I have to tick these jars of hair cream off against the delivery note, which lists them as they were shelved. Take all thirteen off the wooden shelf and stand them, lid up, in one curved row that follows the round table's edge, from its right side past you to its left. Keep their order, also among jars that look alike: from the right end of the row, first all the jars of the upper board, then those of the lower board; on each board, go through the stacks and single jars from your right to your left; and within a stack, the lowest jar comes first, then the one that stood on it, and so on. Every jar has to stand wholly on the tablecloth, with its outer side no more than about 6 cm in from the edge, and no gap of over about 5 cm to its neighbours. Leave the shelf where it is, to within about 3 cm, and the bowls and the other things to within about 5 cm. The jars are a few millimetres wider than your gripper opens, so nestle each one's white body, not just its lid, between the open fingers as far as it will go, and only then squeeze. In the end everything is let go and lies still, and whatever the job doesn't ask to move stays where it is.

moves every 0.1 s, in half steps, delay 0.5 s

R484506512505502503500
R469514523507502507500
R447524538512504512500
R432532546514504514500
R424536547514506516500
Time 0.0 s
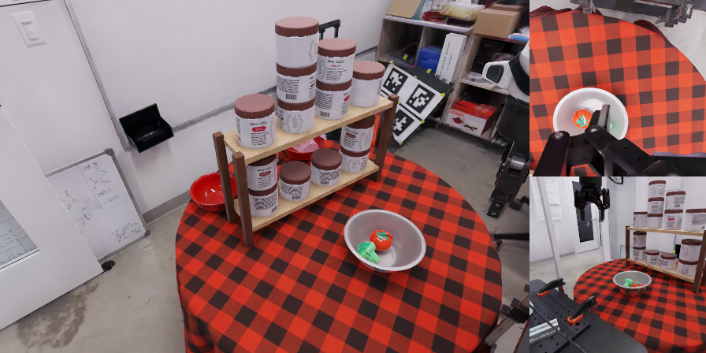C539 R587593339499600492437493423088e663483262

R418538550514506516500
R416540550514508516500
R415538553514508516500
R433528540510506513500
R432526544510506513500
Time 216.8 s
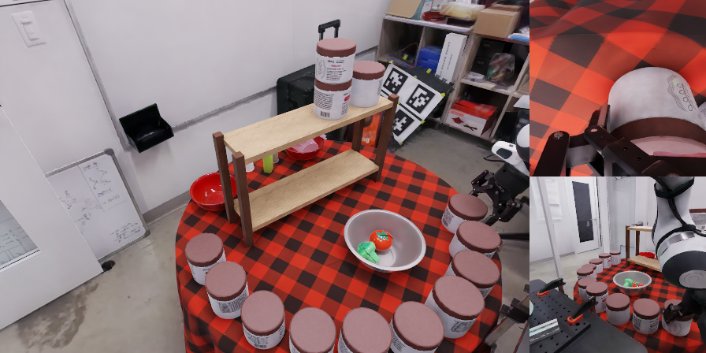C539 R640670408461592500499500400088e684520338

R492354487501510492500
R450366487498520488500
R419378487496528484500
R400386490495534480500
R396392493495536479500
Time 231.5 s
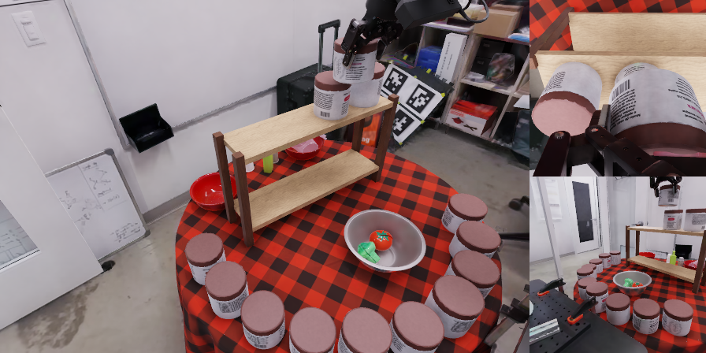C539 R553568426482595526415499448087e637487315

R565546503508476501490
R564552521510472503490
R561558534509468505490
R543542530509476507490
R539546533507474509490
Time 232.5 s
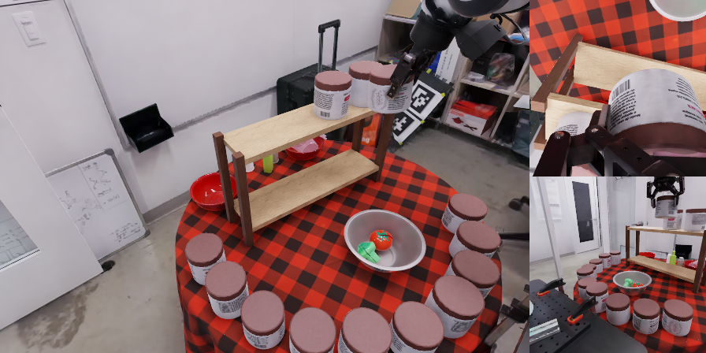C539 R574583419479596520431500428087e639483306

R544552538507468509490
R533538534507474509490
R536540539507474509490
R542540542507472509490
R551544547507470509490
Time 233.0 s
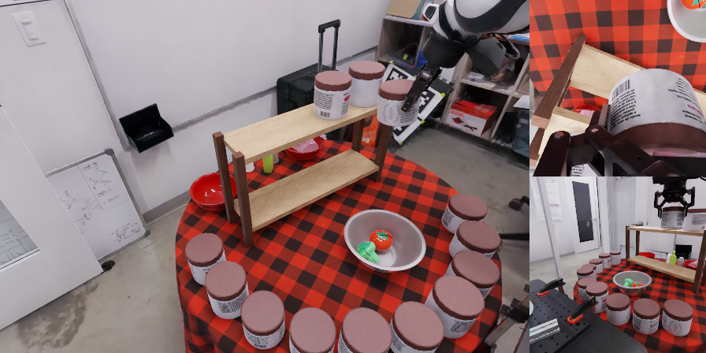C539 R583594423475596516445499417087e644486314

R545534544507476509490
R549538544507474509490
R553540543507472509490
R559544542507470507490
R547534536507476507490
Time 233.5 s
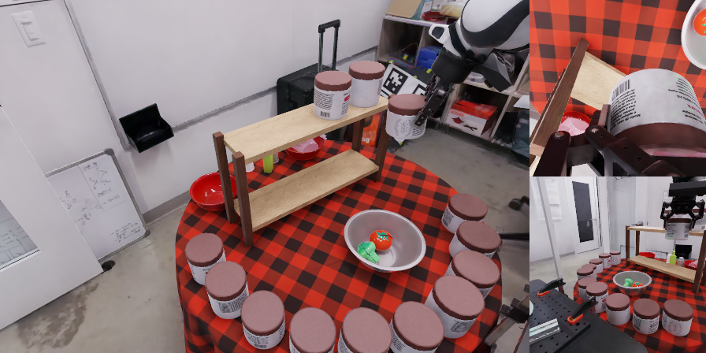C539 R592605427471595510460498408087e650490322

R551534535505474507490
R555534535505472507490
R564538535505470507490
R551528533505476507490
R553532533505476507490
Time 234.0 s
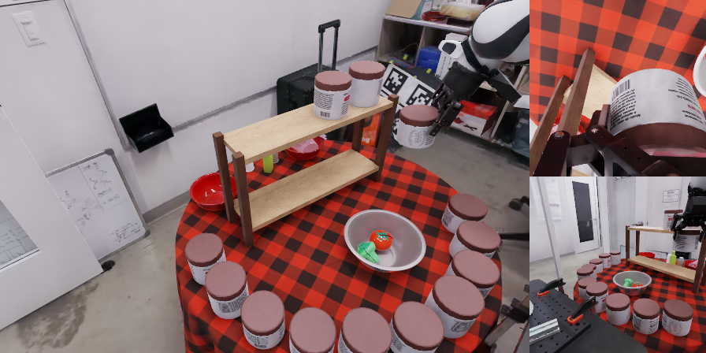C539 R603615431468594507475498403087e658496330

R555534533505474507490
R563536533505470507490
R551526531505476507490
R551532533503478510490e532544524
R551536531503476510490
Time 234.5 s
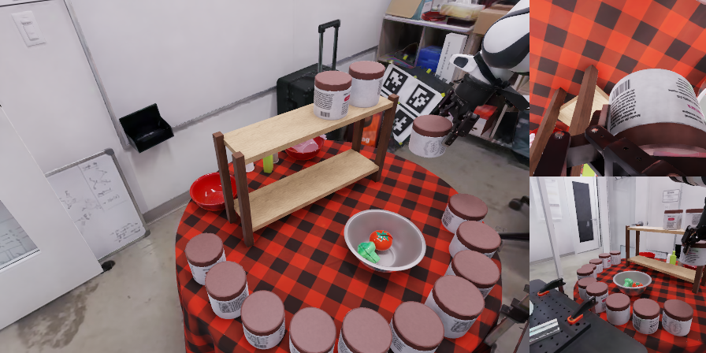C539 R614624435466594501490498401087e665504335

R557544530505474509490
R540532529505480507490
R532542526505482507490
R527550520505484507490
R527560518505482507490
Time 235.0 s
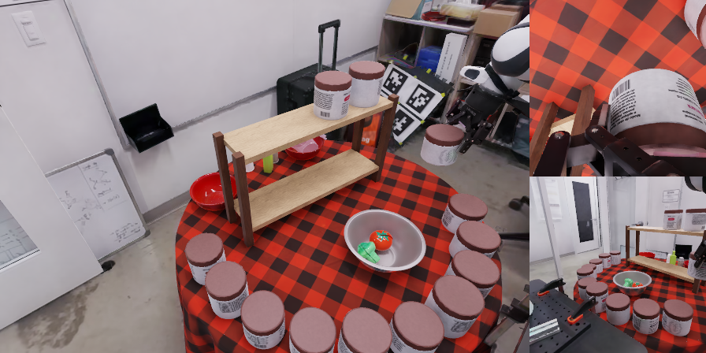C539 R626634437465594496505497400087e671512340

R522572513505486507490
R514578510505490507490
R503572510505494505490
R498568512507496505490
R492558517509498505490
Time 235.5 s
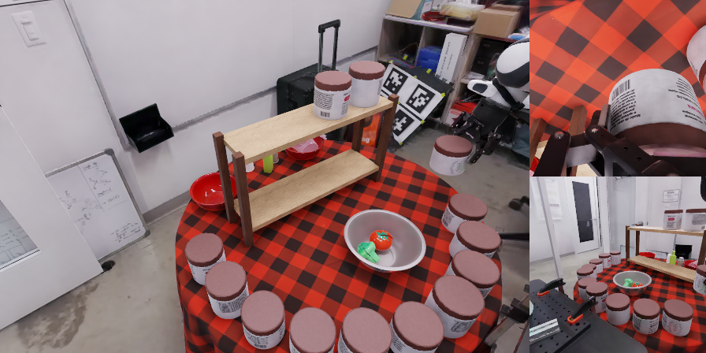C539 R635645439464593492516497401087e675521345

R493548519509498505490
R493536519511498505490
R495528521511498505490
R495518521511500505490
R495512521508500503490
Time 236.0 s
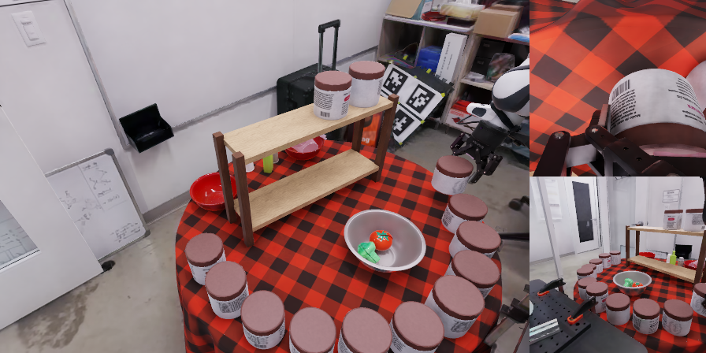C539 R638661436464592488520495402087e678530348

R495506521508500503490
R493504521510498503490
R493504521511500505490
R493506521511500505490
R495504519509500505490
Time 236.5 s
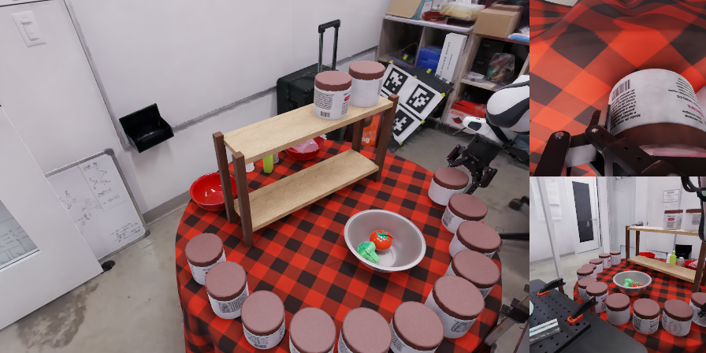C539 R638670435463592488520495402087e678536351

R495500521508498503490
R493498519508500503490
R493498519508500503490
R494498517508500503490
R494498517508500503490
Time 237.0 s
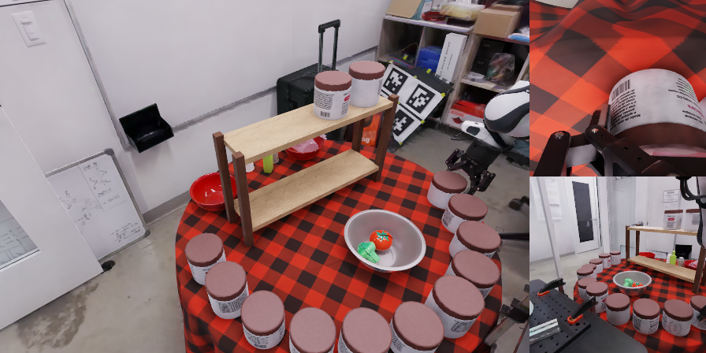C539 R638672435463592488520496402087e678538351

R494498517508500503490
R494498515507500503490
R493496511
R495496507
R495496505
R496496503
R496496501
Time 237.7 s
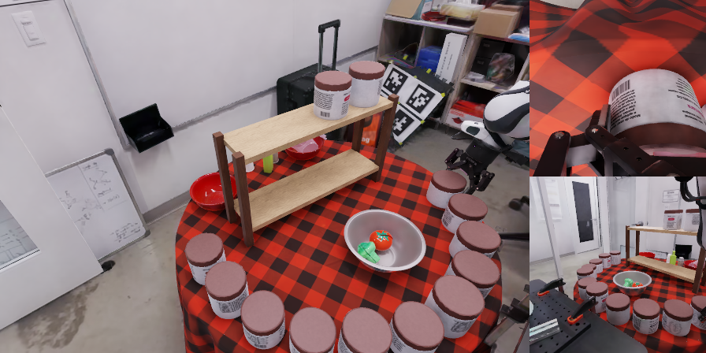C539 R638672437463593491520498402087e678538351

R496496501
R496496501
R496496501
R498496500
R498496500
R500496498
R500496498
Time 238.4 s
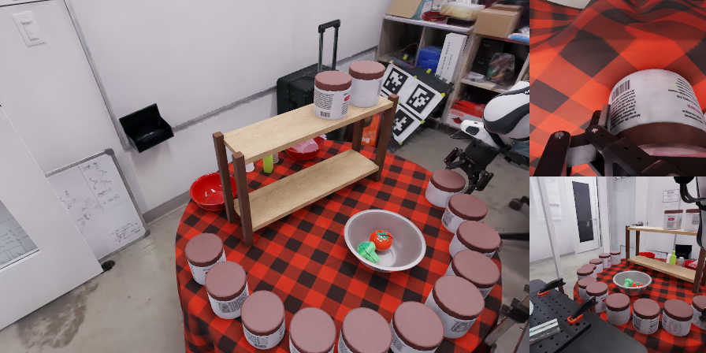C539 R637673437463592492520499402087e678539352

R502496498
R502498498
R502498498500500500514
R504498497
R504498497
R504498497
R505500495
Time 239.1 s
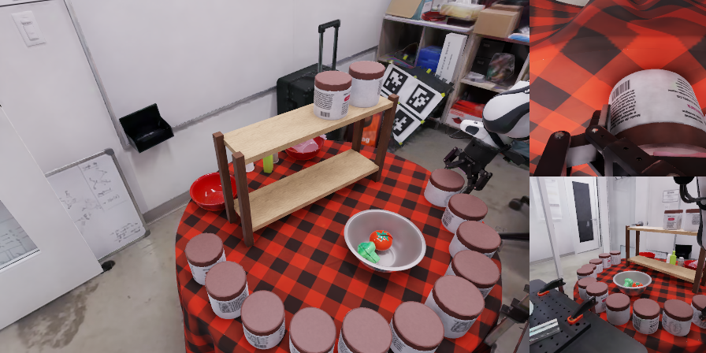C539 R637672438462592492520500402087e678539352

R505502493
R518490495
R528478498
R541448502498502500500
R549422501498506500500
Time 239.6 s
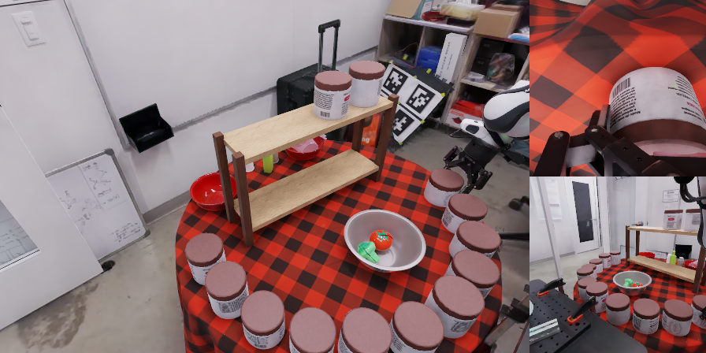C539 R637672438462592492520500402088e679538351

R549390501498510498500
R546370497498514498500
R520364485495520495500
R496368472495526493500
R452382458494536487500
R418396449494540483500
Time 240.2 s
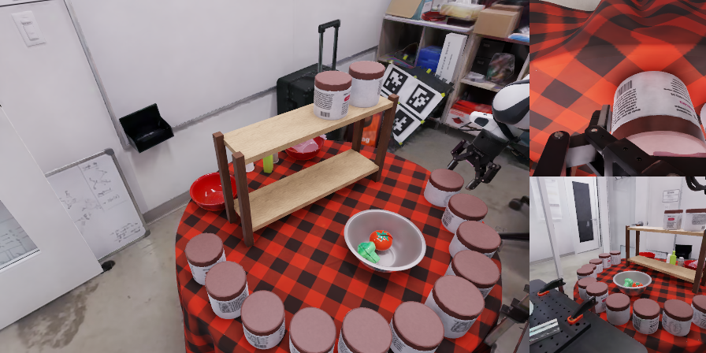C539 R644663441461592495517502401088e680533348

R395406444493546479500
R387414443495548477500
R387416445494548475500
R391414447497550476500
R398412452497550478500
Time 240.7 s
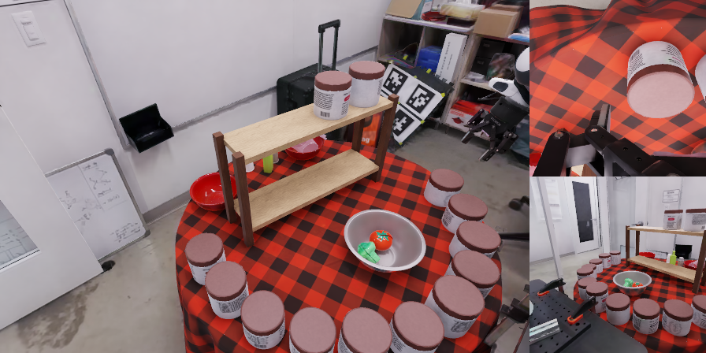C539 R641639442461592501502501400088e677517341

R403412455497552480500
R405414459498552484500
R406414461498552486500
R404414461499550490500e417448431
R404414461499550492500e424454432
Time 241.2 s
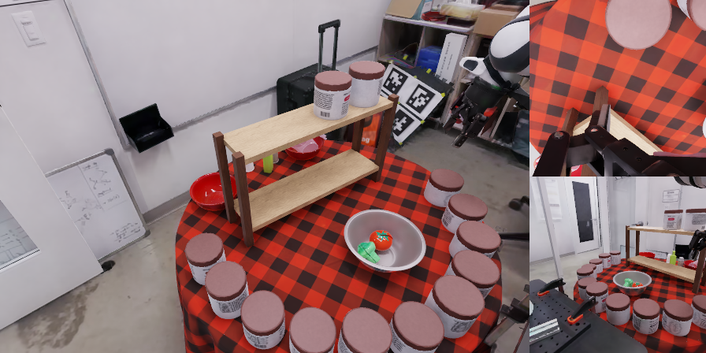C539 R616622435472596505477498403088e662501333

R401414459499550494500
R399412460499550494500
R401412459502552498500
R402414461502552500500
R399416470504550501500
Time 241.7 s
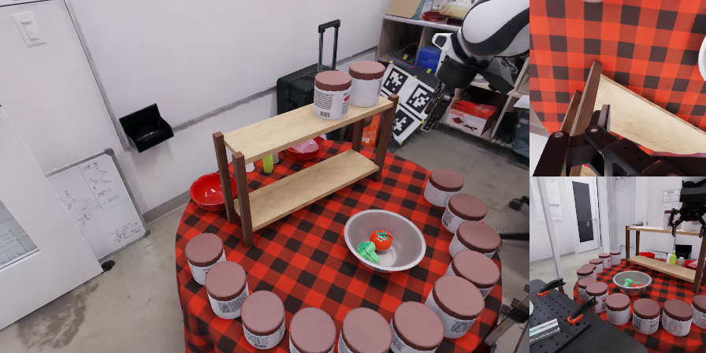C539 R594606430479597510451499413088e647491324

R398418476506550501500
R410438495508542503500
R431458510510534503500
R452478521510526503500
R469490527510520501500
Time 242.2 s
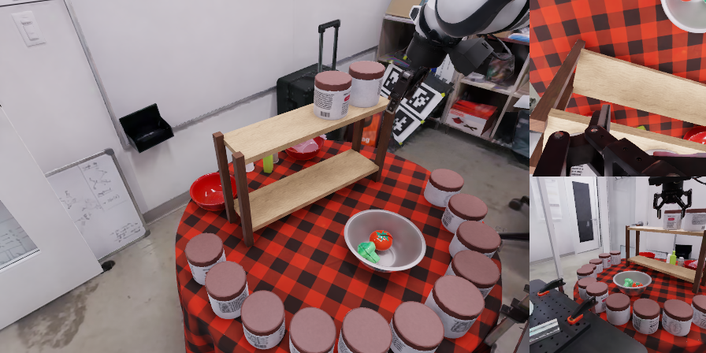C539 R569588422481597518427498432088e637486314

R477502534510516503500
R479510537510510503500
R481516539510508503500
R483518539508506503500
R483516537508506503500
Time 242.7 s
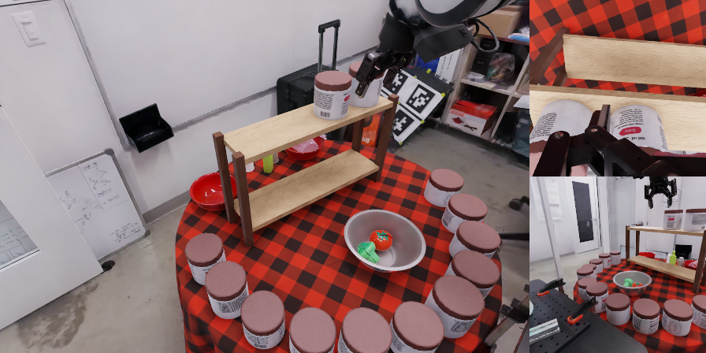C539 R557580420482595525417499444088e634485311

R481516537509506505500
R481514535509506505500
R484512531507504503500
R487510524504504501500
R489508522504504499500
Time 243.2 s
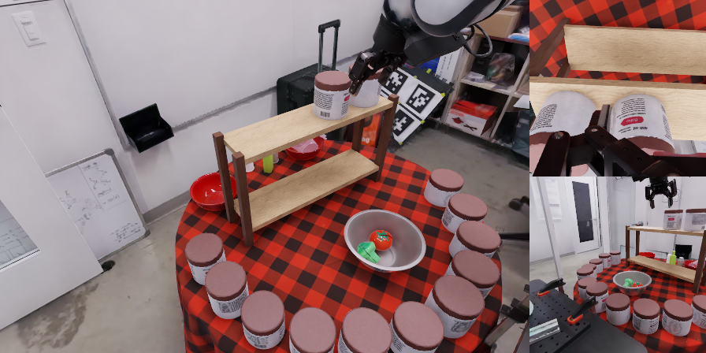C539 R555581423481594529416500446088e633486312

R491506520504504499500
R490506518504504499500
R492506517504504499500
R492506515
R493506511
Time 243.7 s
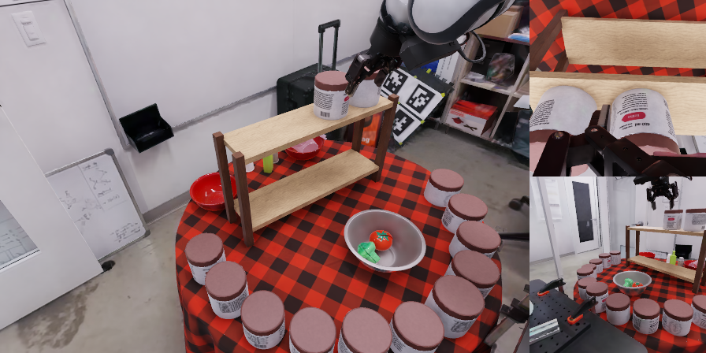C539 R554582426479593531416499446088e633487315

R497504507
hold
hold
hold
R502496498
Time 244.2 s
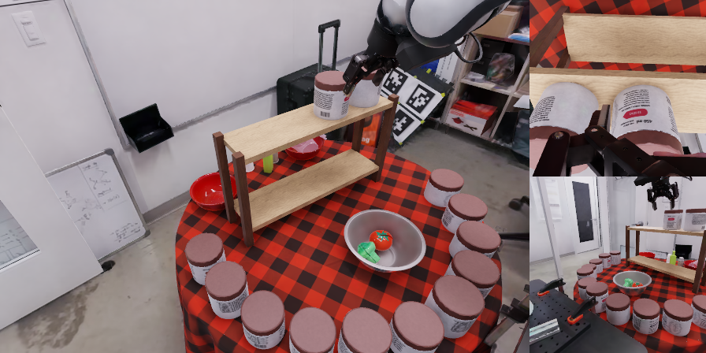C539 R553583428480592533415500447088e633487316

hold
hold
R502498498
R502498498
R502498498
R502498498
R502498498
R502498498
R502498498
R502498498
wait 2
R501500496
R501502496
R501502496
R497514505
R492524515
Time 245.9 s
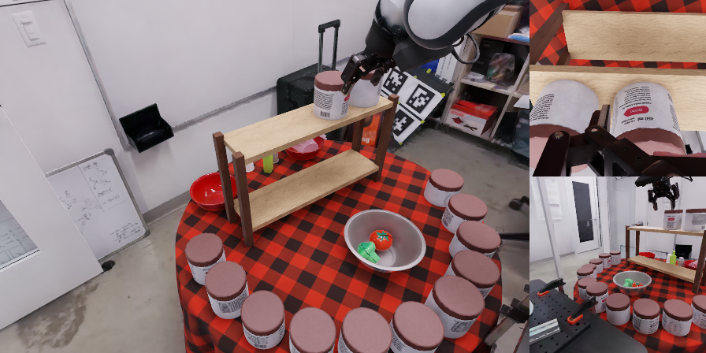C539 R553583428480592533415500448088e632488318

R482542531
R474556542
R468554547
R463546552
R463536554
R465528553
R468524547
R472520542
R475516538
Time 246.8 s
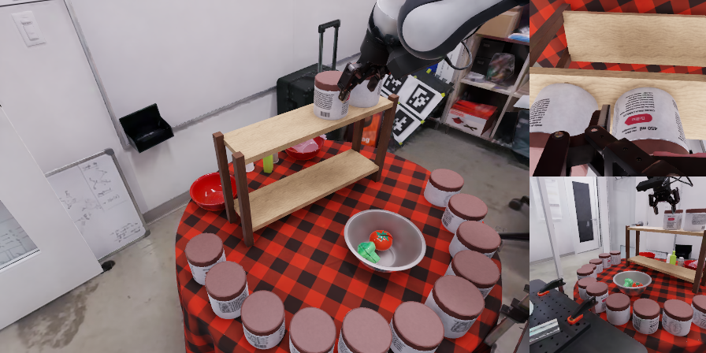C539 R551590432482593533415502447088e631491323

R477514538
R479512535
R481512535
R484512529
R487512524
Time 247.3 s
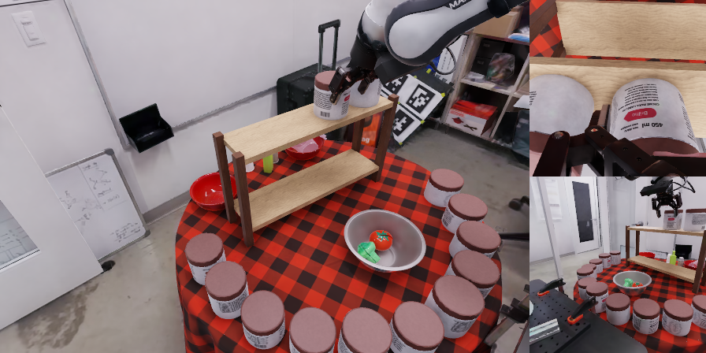C539 R547592437480592533415501447088e630495328

R490512518
R494512515
R494512513
R496512513
R496512513
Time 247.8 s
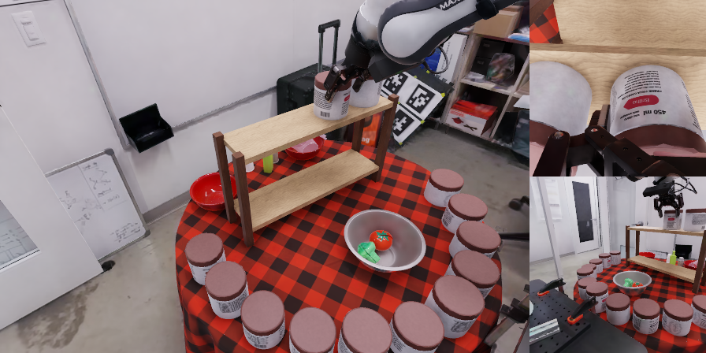C539 R545592440480592534415501447088e629497330

R495510509
R497506507
hold
hold
R502496498
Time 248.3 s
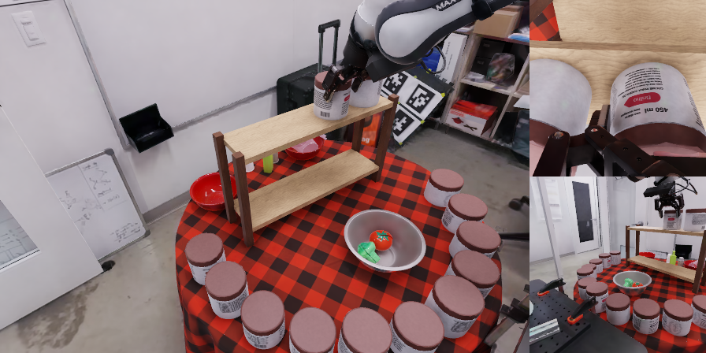C539 R545593441480592533415500447088e628498332

R502496498
R504496497
R504496497
R504496497
R504496497
